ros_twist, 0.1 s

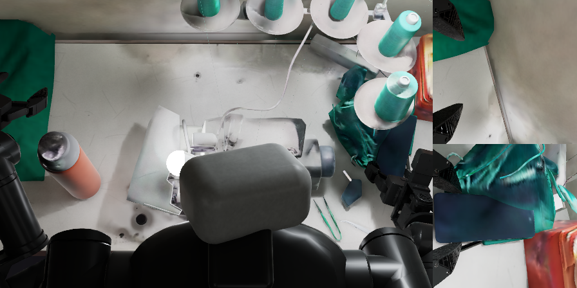R 334 -393 11, 66 -6 -75, -22 -97 -12, 74. L 477 438 215, 73 -34 -60, -39 -92 5, 92. Camera -82 31 1441, 32 0 -95, -1 -100 0

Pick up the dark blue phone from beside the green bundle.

right_twist: {linear: {x: -0.014, y: 0.009, z: 0.051}, angular: {x: 0.02, y: 0.01, z: -0.01}}
right_gripper: {position: 0.056}
left_twist: {linear: {x: 0.000, y: 0.000, z: 0.000}, angular: {x: 0.00, y: 0.00, z: 0.00}}
left_gripper: {position: 0.092}
